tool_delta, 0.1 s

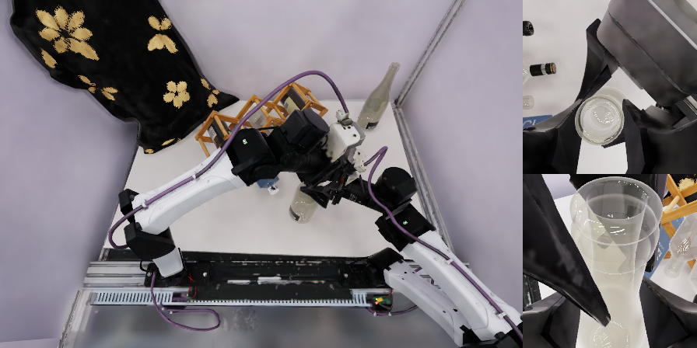R 105 579 308, -89 3 45, 45 4 89, 53. L 130 524 304, 72 62 31, 37 4 -93, 33. Camera 854, -3 87 49, 100 3 0

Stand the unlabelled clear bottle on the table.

R508499501501503497459 L504498501502502501467
